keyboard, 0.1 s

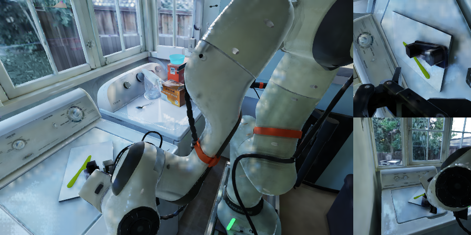R -219 502 380, -47 56 68, 17 81 -56, 88. Camera 647, 0 55 83, 100 0 0

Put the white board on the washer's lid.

-
